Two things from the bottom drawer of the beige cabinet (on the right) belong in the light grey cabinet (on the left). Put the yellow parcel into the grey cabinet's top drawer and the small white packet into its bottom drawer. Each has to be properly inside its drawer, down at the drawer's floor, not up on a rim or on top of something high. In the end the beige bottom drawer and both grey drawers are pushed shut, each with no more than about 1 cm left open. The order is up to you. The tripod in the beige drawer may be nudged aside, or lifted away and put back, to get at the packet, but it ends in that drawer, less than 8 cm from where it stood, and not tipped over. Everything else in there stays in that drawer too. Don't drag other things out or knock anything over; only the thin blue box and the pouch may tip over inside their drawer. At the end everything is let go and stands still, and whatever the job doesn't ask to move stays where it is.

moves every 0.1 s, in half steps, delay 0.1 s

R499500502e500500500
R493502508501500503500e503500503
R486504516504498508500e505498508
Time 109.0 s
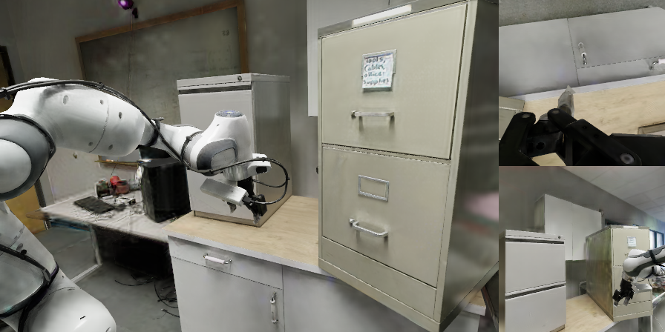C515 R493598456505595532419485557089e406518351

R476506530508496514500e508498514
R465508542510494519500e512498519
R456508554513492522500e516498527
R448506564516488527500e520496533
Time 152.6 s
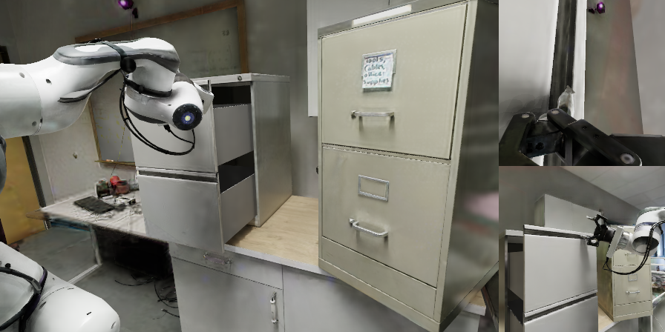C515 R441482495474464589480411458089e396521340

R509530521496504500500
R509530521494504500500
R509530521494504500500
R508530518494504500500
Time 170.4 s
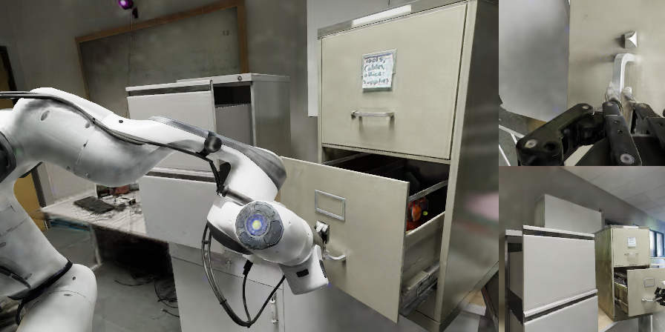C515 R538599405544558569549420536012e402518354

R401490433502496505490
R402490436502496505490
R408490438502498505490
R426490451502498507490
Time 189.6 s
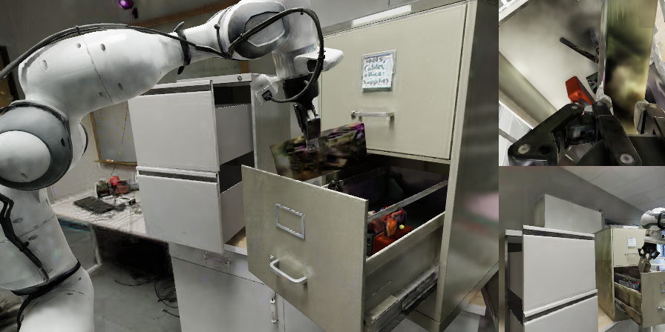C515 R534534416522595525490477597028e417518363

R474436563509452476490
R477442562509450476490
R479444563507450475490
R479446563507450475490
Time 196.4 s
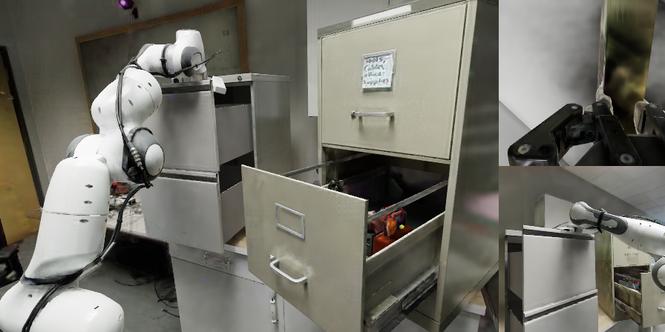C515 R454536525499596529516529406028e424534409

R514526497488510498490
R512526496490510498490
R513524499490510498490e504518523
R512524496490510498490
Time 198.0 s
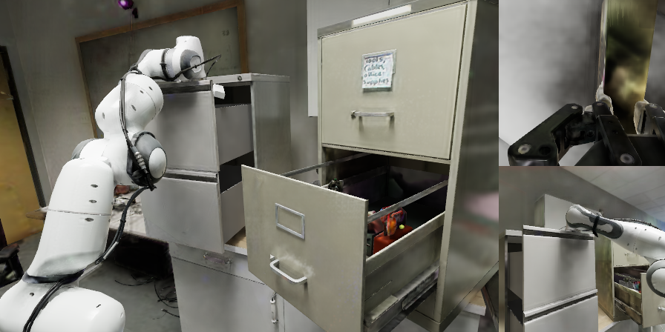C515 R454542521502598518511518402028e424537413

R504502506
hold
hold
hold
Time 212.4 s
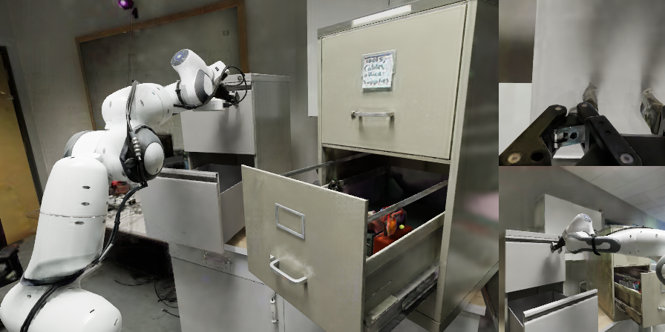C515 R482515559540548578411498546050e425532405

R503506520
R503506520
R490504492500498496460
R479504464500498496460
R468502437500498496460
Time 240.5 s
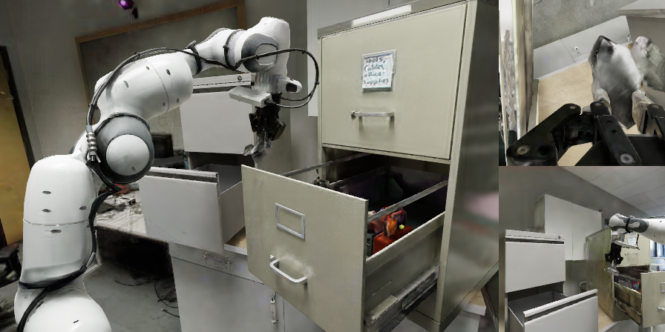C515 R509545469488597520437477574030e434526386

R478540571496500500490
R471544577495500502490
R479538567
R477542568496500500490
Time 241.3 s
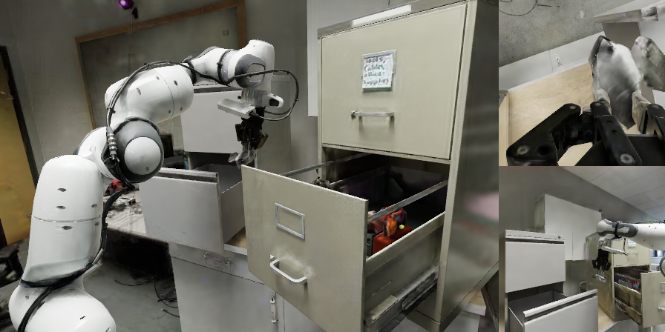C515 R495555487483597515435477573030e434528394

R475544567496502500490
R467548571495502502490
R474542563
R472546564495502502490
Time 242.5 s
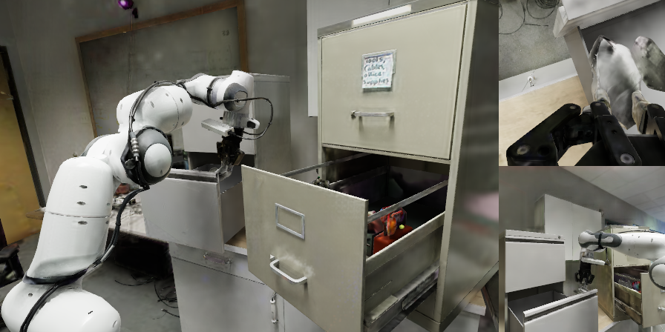C515 R474573508475597506435479573030e432534405

R459556559495504507490
R454560562495504507490
R462552556498504506490
R460558556497504507490
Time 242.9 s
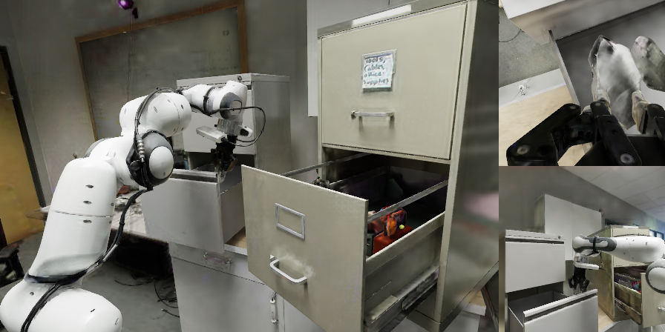C515 R466580513473596502435480573030e431536409

R458562555497504507490
R451570557497504509490
R462560550497504507490
R461566547497504509490
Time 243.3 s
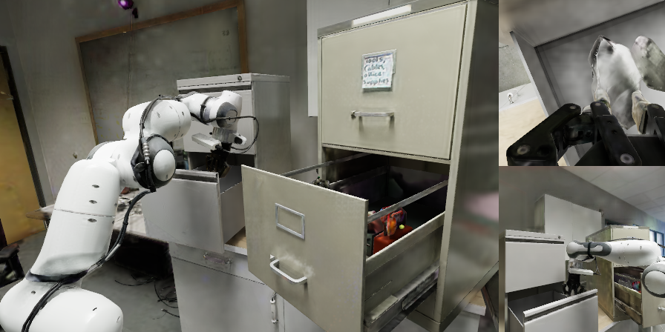C515 R459588519471596499435481574030e430539413

R459570547497506509490
R454578549497506509490
R463566542497506507490
R461572541497504509490
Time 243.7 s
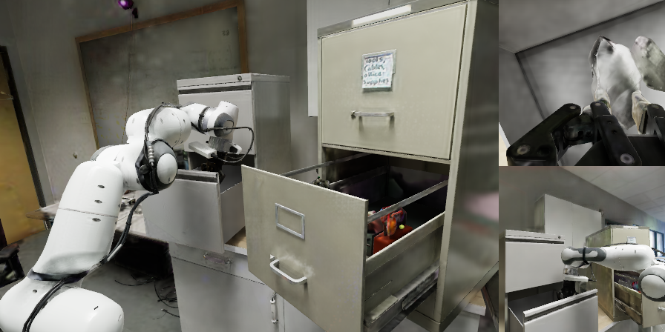C515 R453597523468595497436481574030e429542416

R460576538497506509490
R457584542497506509490e491534535
R465572536497506507490e491530531
R468578533497506507490
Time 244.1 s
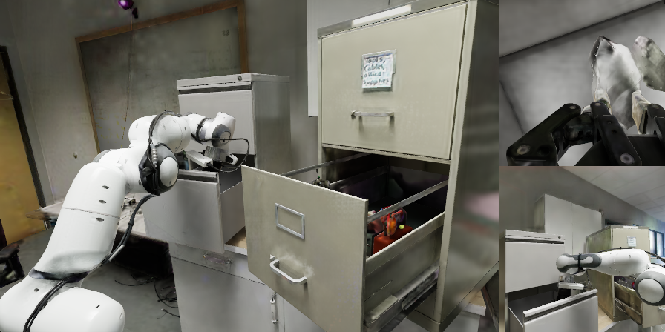C515 R446606527465593494436481575030e428544419

R471584532497506507490
R474586529497506507490
R479588526498508506490
R485584524498508506490
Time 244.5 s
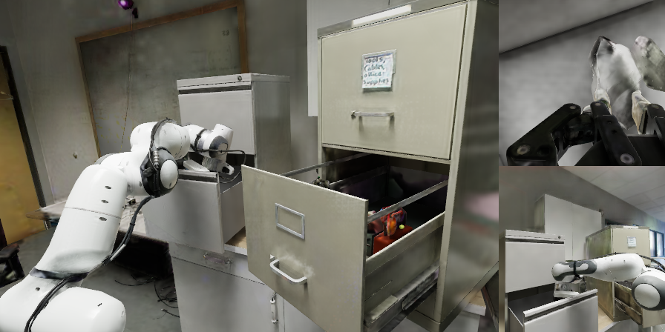C515 R441617530462592493437480575030e427547422

R489568519499506504490
R494558517499506504490
R496548516501506503490
R498540516501506503490
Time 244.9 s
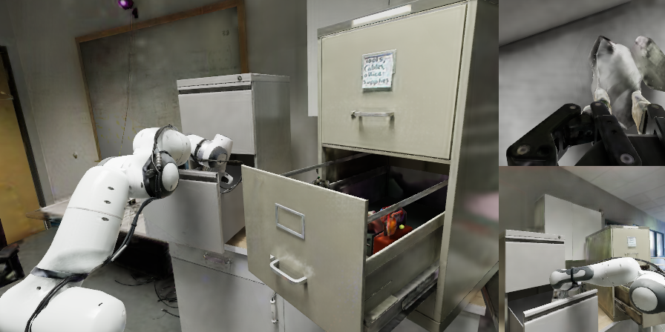C515 R439626531461592492438481576030e427550424

R499538515
R500536513
R501534513
R501534513
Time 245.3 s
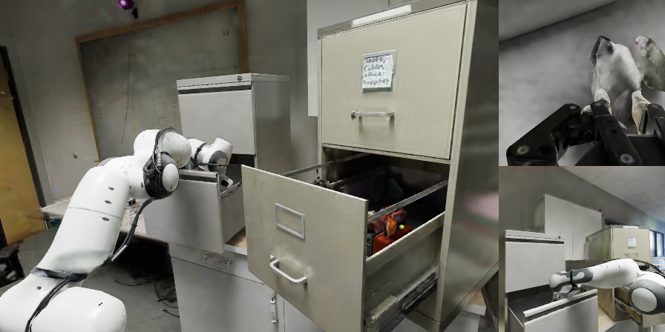C515 R438629531461592492439481577030e427550425

R501534513
R501536513
R501530513
R501524513
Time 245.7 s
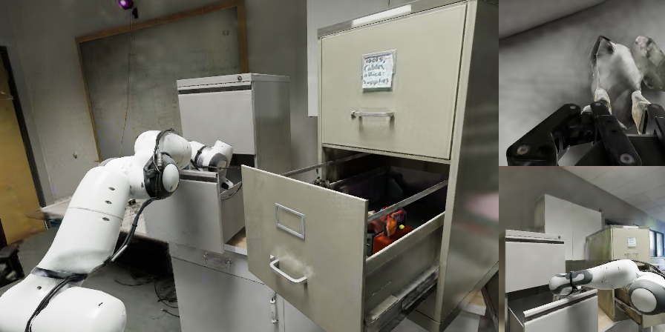C515 R439632531461592492439481577030e427550425

R501520513
R501516513
R501516513
R502516511
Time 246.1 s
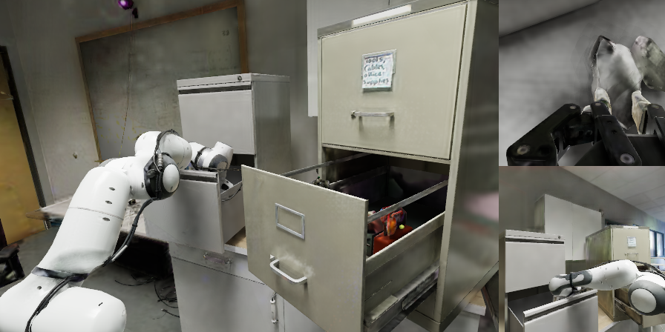C515 R438633531460591492440481578030e427551425

R504512508
R502506505
R502500505
R502502505
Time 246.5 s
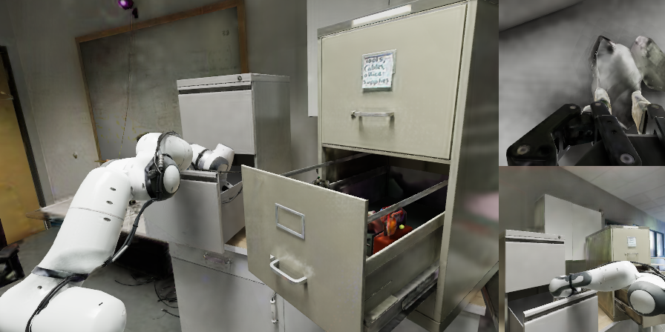C515 R438634532459591493441480578030e427551426

R503502503
R501502503
hold
hold
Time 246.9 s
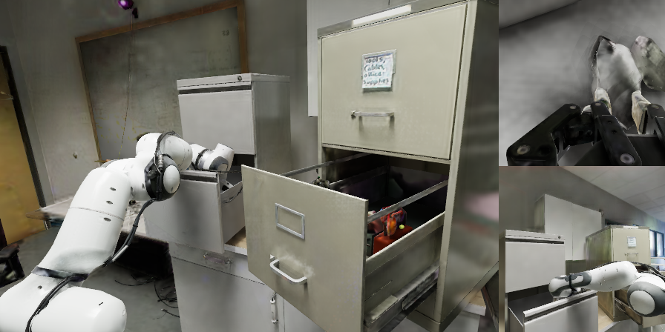C515 R438634532460591493440479578030e427552426

hold
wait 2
R501502498500500500526
R501500498500500500526
R501500498500500500526
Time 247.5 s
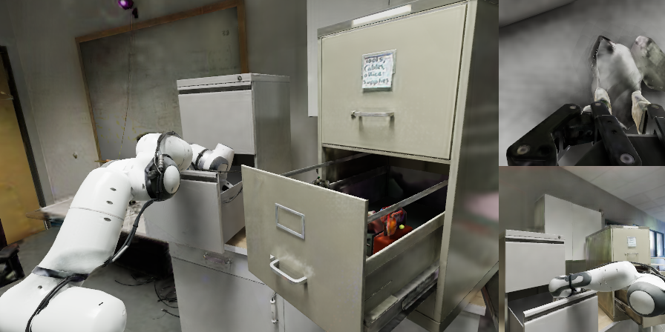C515 R439635533460591493440479578033e427552426

R500500500500500500519
R500496500500500500510
R500492500
R500492500
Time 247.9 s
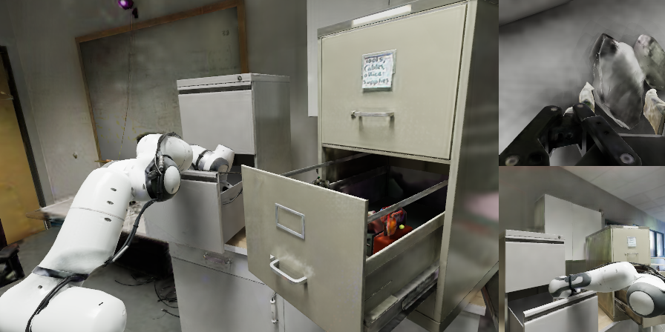C515 R439636533460591493440480578056e427552426

R498494499
R499496497
R499498497
R497498497
R497498497
R497498497
R500476496
R500454496
R500420494500498500500
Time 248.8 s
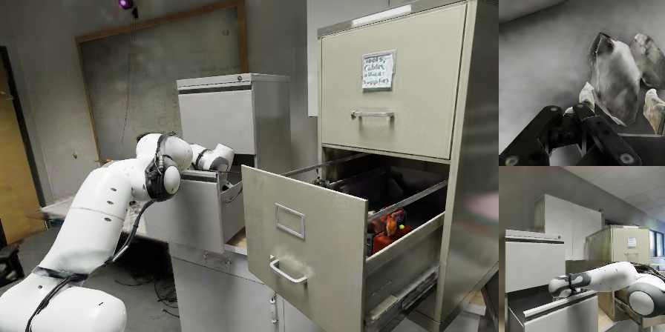C515 R439634533460591494440479577056e427552426

R502392490501496498500
R506366485505492493500
R510350478508488490500
R514346469512484485500
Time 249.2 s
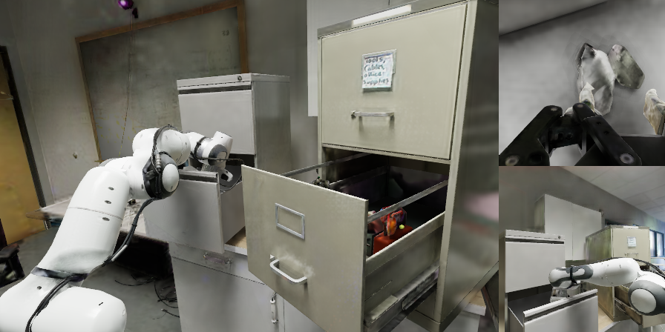C515 R438619534461592496437477574056e426549424

R517348461514478480500
R516352452517476477500
R512356445519474473500
R510362433522474470500
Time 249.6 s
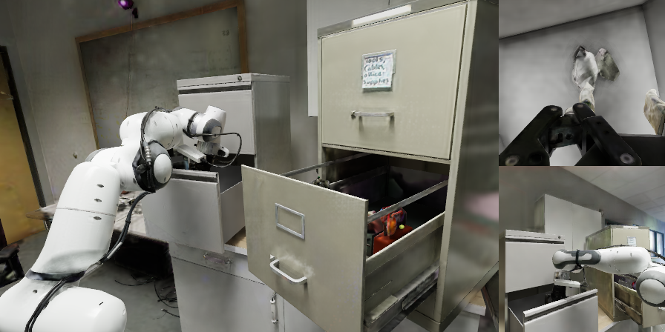C515 R440595532468595502429475566056e424541418

R506368421523474468500
R504376410526476465500
R504384403528476464500
R498402390530478460500
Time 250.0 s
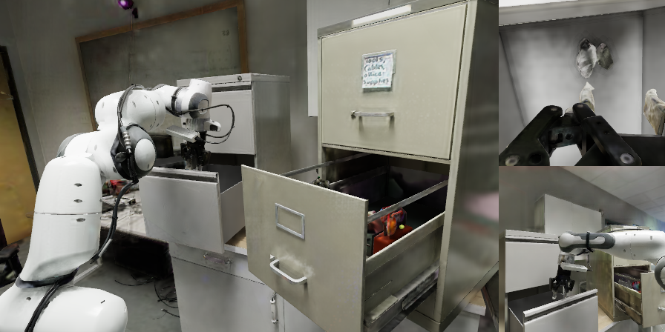C515 R440573525482598512418478554056e419530404

R495420381532480461500
R488452376531484462500
R484478372528486464500
R483500385525488469500
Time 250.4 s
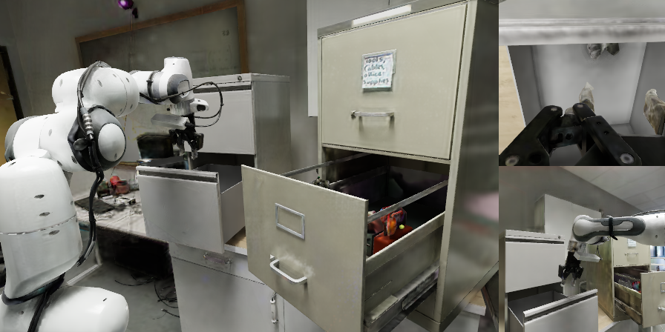C515 R440557512498596527411486544056e413520381

R480522388526490471500
R479538390528492472500
R480546392528494472500
R482560395528498472500
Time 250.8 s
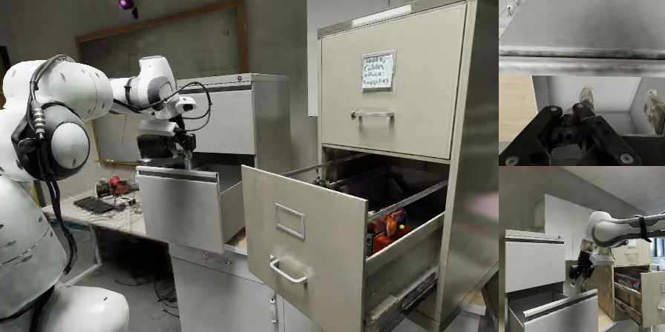C515 R438557499508592539408491539056e409517358

R485568398529500473500
R488576401531502473500e461548340
R493560423523504479500
R503570446522504481500
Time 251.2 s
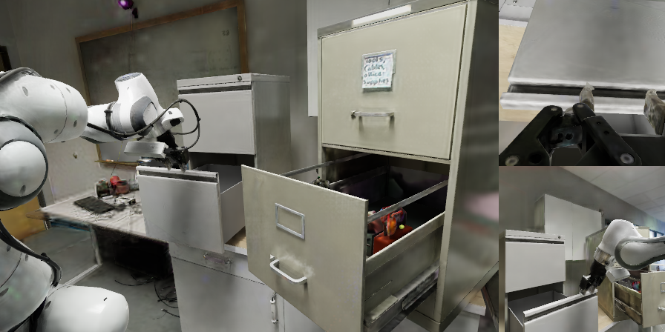C515 R436565487516585550407496537056e405521338

R511572470523506483500
R520580486523506483500
R517562489516506485500
R518544503511504489500
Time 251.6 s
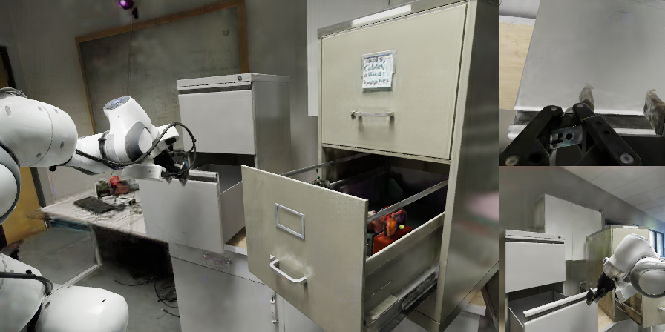C515 R437575483522578559407497538056e403524329

R518526515508504490500
R519516522505504491500
R519516524505504493500
R517516528503502493500
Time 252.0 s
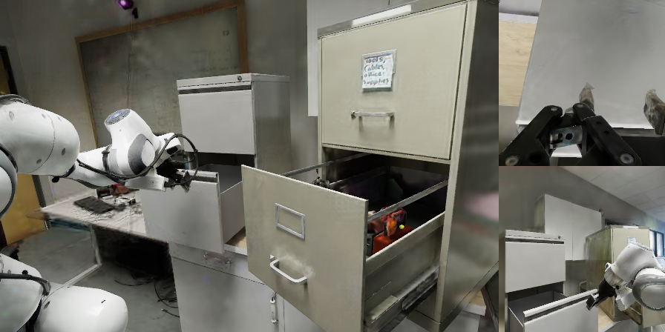C515 R439579484523576561408498538056e402524330

R516514527503502493500
R516512527502502494500
R516508527502502494500
R515506529502502494500
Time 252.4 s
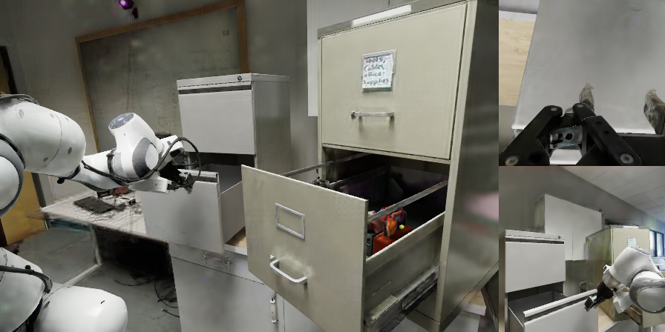C515 R440581486524575561408498538056e402523333

R517504530502502494500e490488539
R516502525500502494500
R513502522500502494500
R506500517
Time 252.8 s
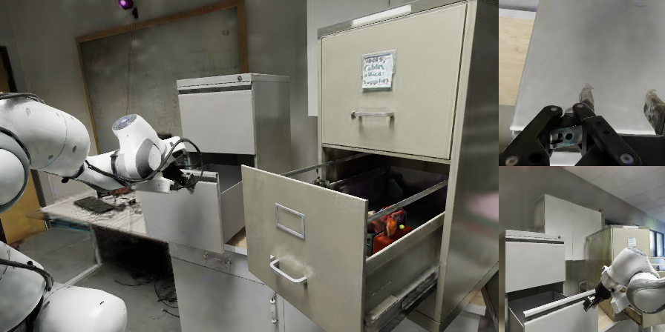C515 R442582488524575561408498539056e402522336

R505498515
R504498512
R504498512
R503500510
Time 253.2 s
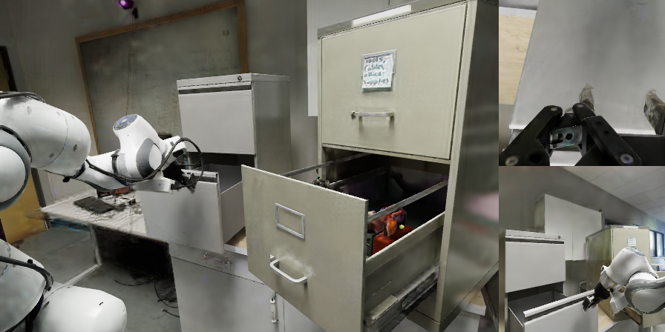C515 R442582489525575561408499539056e401521337

R502502507
R502500505
hold
hold
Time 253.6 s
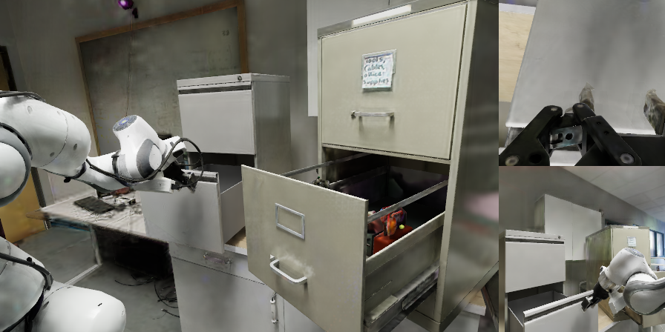C515 R442582491526575561408500539056e400521339

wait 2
R503500503
R507500511
R510500519
R514500525
R516502527
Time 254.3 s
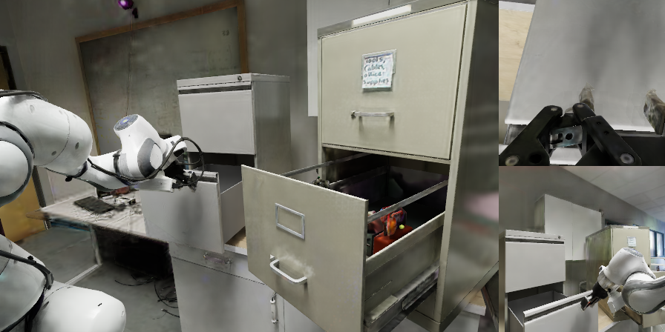C515 R443582492526574561408500539056e401520340

R516502527
R518500532
R520500537
R529500554
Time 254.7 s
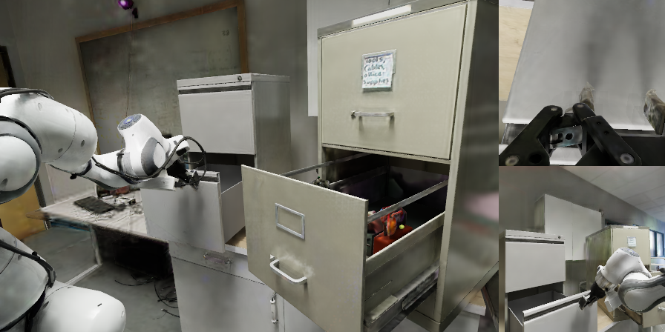C515 R444582494526575561408500539056e402519343

R535500566
R545500585
R553500599
R552500596
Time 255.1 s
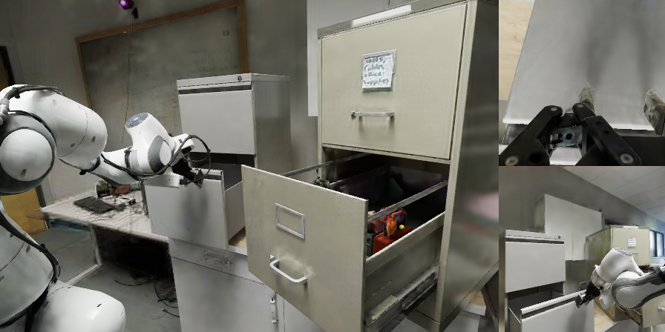C515 R447582501526575561408500540056e404518350

R556500602
R557500605
R554500597
R555500599
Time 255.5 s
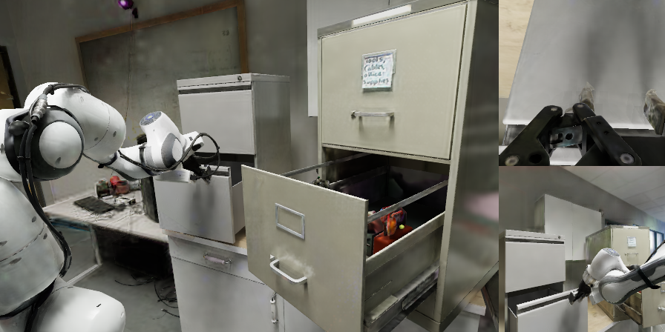C515 R453582512526575561409499541056e408517362

R555500604
R552500596
R555500599
R556500602
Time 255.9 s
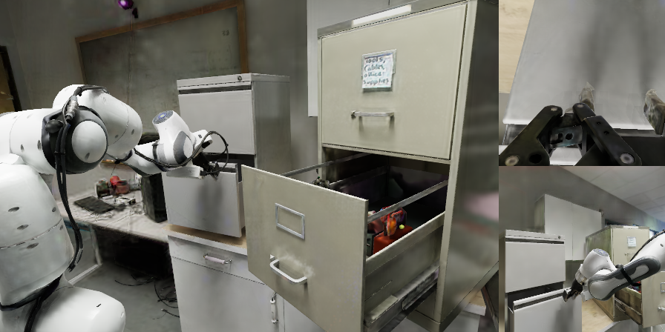C515 R459582524527575561409500541056e412518374

R552500594
R554500597
R555500599
R550500589
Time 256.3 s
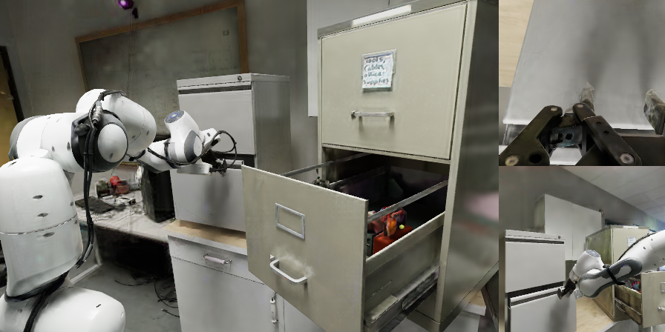C515 R465582536527574562409499541056e416521385

R550500589
R549500587
R546498583
R542498577
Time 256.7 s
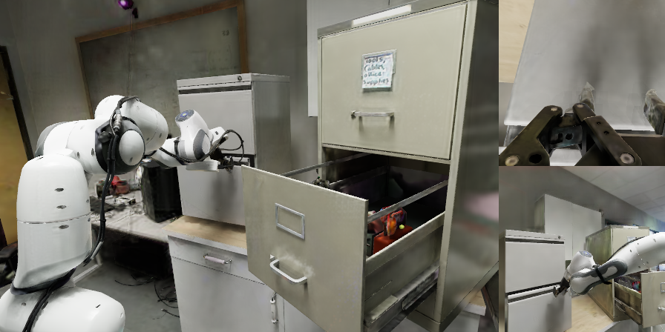C515 R471583546527574562409499541056e419525396

R533498561
R525496548
R520496539
R515496535
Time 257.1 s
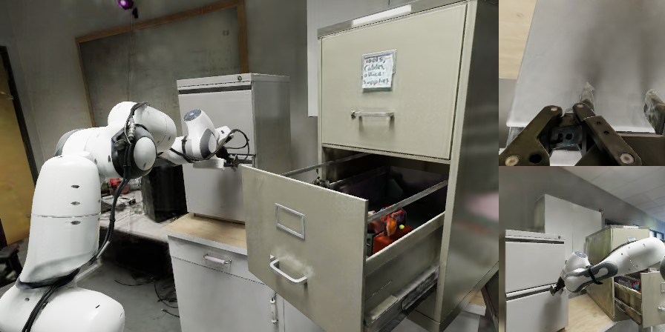C515 R475583554528574562409500541056e422530403

R513494533
R513494533
R514494531
R511494528
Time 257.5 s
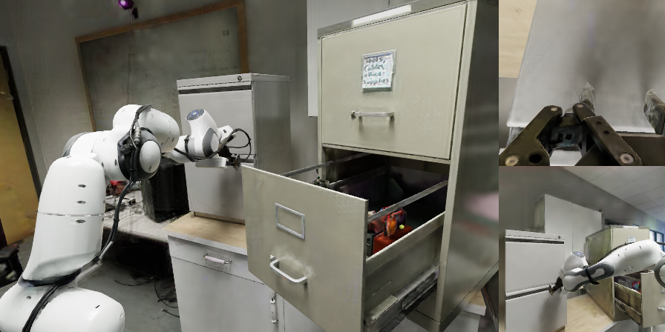C515 R477583557528574561409500541056e423532406

R511494528
R509494527
R510494525
R508494524
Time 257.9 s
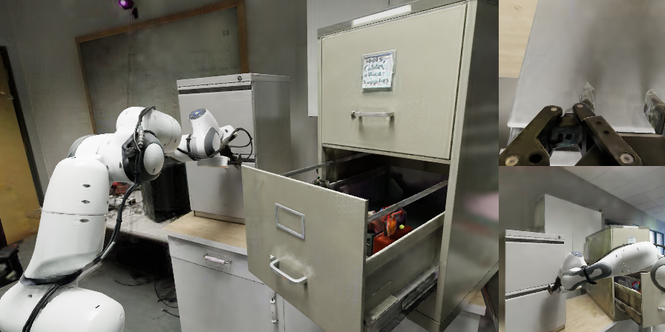C515 R478583559528575561409500542056e424534409

R508494524501494498500
R508494524501494498500
R508494524503494499500
R508494524503494499500
